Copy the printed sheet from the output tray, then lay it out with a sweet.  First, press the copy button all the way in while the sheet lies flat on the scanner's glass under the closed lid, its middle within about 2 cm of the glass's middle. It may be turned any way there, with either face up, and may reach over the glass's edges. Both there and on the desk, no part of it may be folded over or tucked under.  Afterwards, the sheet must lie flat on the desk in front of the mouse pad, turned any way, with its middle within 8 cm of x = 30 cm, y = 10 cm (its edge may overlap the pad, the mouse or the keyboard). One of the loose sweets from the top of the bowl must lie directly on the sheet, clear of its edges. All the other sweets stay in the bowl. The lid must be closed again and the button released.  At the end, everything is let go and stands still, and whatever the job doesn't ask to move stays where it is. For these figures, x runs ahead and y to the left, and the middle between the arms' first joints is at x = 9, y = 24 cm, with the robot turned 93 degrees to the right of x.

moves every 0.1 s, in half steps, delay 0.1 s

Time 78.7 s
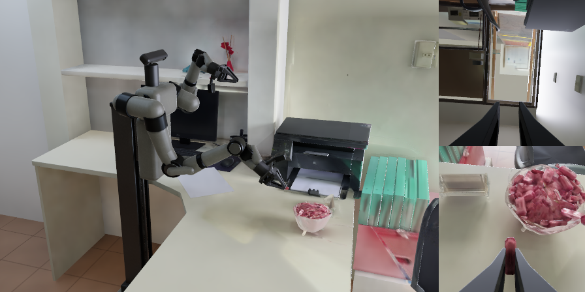C520 R559684634577562484480500402009e445672657 L516597730586538465536505593017e450637795

R448514549501472502500
R452512543499474503500
R453512541499476503500
R450510549501472502500
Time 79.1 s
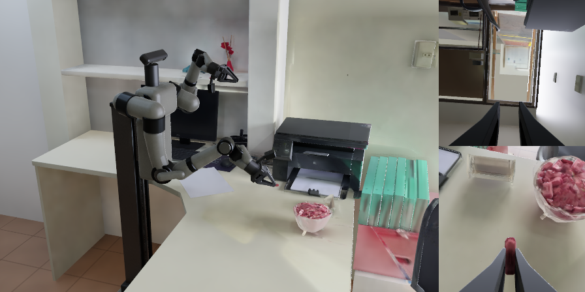C520 R550686643578563498498499400009e436676651 L516597730586538465536505593017e450637795

R455510545501474502500
R453512541501474502500
R449508551501472502500
R454508547500474500500
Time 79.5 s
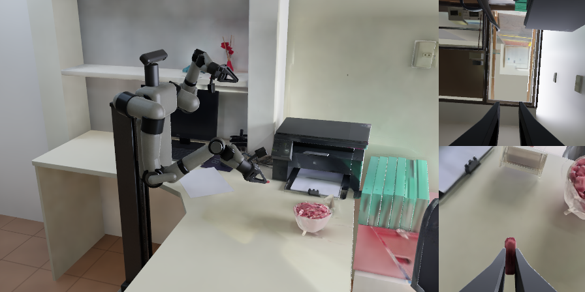C520 R541686653577562514518500402009e427677645 L516597730586538465536505593017e450637795

R455514545501476502500
R452512548500474500500
R452508554500474500500e460490455
R450516550500478500500e461488459
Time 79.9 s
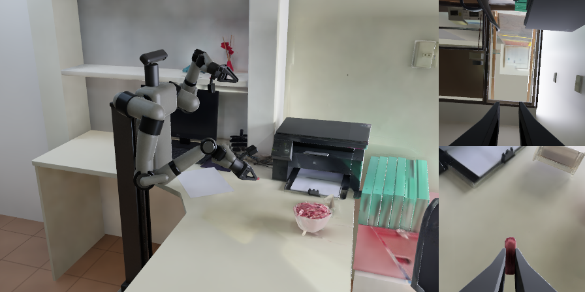C520 R532688664573563528535501406009e419676638 L516597730586538465536505593017e450637795

R453522545497480499500
R454518549499480498500
R466518534501488502500
R468516533500488500500
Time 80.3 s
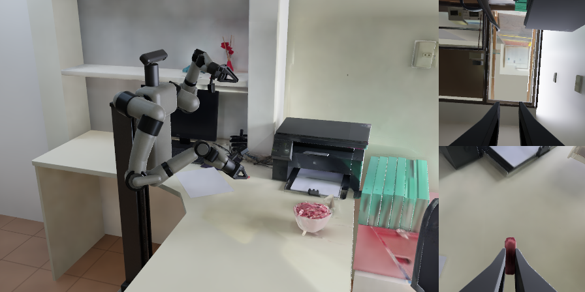C520 R524692672569563536546500411009e413674632 L516597730586538465536505593017e450637795

R461516544499484498500e480484469
R449522557500480500500e477478462
R467518527498488501500
R474512527497488499500
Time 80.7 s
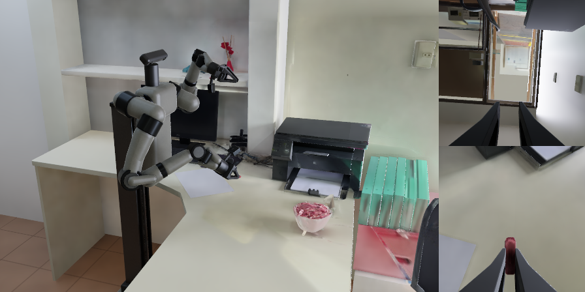C520 R515696682564563545556502417009e409672629 L516597730586538465536505593017e450637795

R466512540499484498500
R454518553499480498500
R472514528497488499500e503478469
R471514530500486500500e510474464
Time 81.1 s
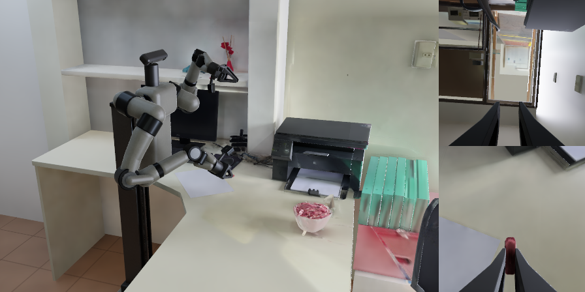C520 R507698692559562552565502424009e407669625 L516597730586538465536505593017e450637795

R471514532497484497500
R456522548497482499500
R473516529497488499500
R476512526497488499500e517480477
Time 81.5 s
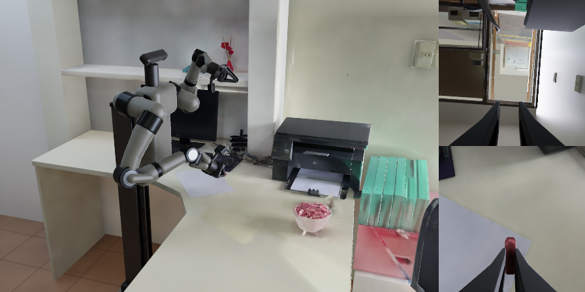C520 R500701701553562559573502432009e408666621 L516597730586538465536505593017e450637795

R467514538499484496500e523476475
R456520548499480498500
R476516526497490499500
R478512527497488497500
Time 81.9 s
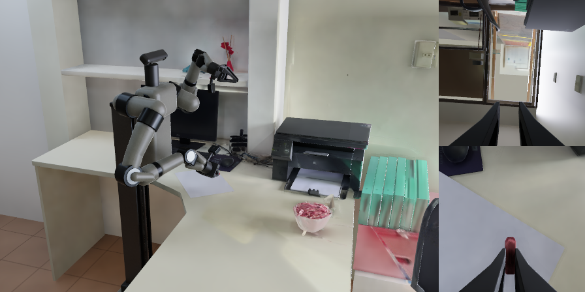C520 R493704708547561563579502439009e410663619 L516597730586538465536505593017e450637795

R469514542499484496500e523490494
R454518555502480499500e526490497
R480510527499488498500
R491514521499492496500
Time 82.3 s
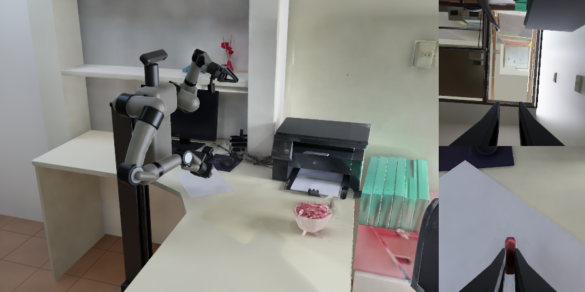C520 R485707716540562568586502448009e413662619 L516597730586538465536505593017e450637795

R488522524499492496500
R480526527500492500500
R490520519
R495520515
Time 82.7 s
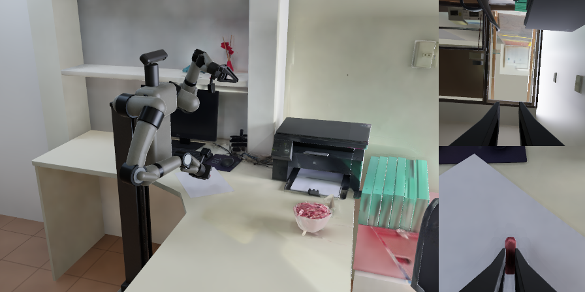C520 R483712720538562569588499452009e414663620 L516597730586538465536505593017e450637795

R495516510
R495514508e505500502
R498512507e507500502
R500514504
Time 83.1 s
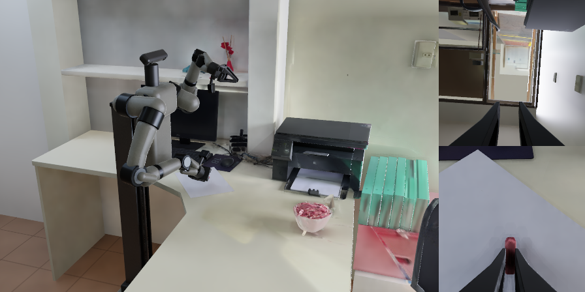C520 R481715722536562570588501453009e414664622 L516597730586538465536505593017e450637795

R507512502
R505512502
R503512503
R504508500
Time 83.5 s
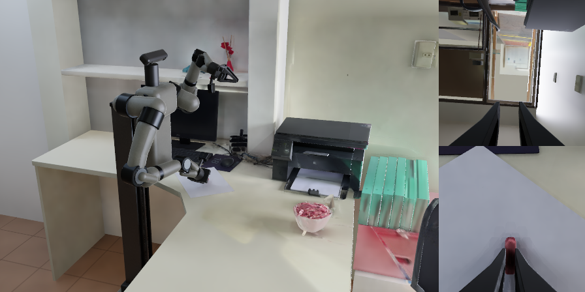C520 R481718723536562570589501454009e415665622 L516597730586538465536505593017e450637795

R504504500
R504502499
hold
hold
R504500499
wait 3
R500500500500500500527
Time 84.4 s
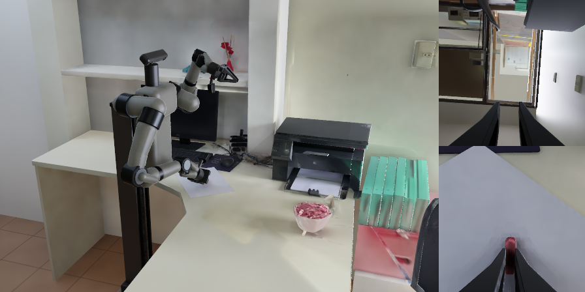C520 R481718723537562570588500453009e415665623 L516597730586538465536505593017e450637795

R500500500500500500527
R500500500500500500518
hold
hold
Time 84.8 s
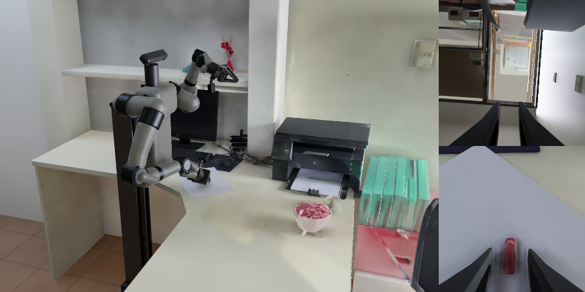C520 R481718723537562570588500453034e415664622 L516597730586538465536505593017e450637795

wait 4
R498460484
R496420465
R507408438
R512428419
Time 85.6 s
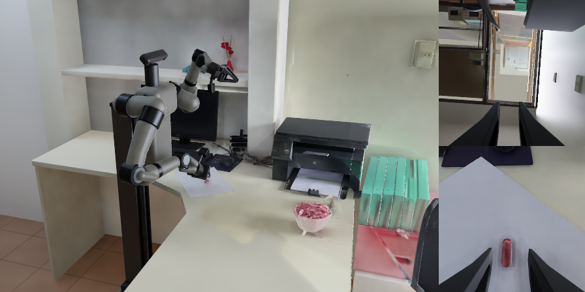C520 R481705719538559571588500453035e414658616 L516597730586538465536505593017e450637795

R515442407e511408421
R521446401e514392422
R525448412
R518452429
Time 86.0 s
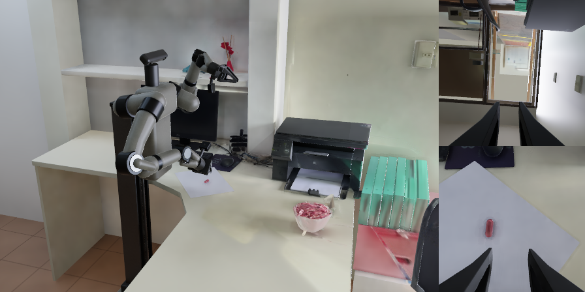C520 R485695701538562569588500452035e415643604 L516597730586538465536505593017e450637795

R508466448
R507472457e511422472
R504484477e516442481
R507490485
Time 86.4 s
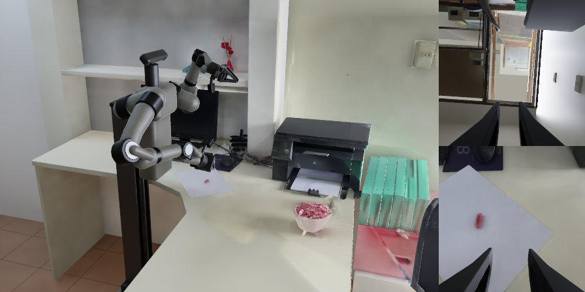C520 R487688693537561570588501453035e414632598 L516597730586538465536505593017e450637795

R502502495
hold
hold
hold
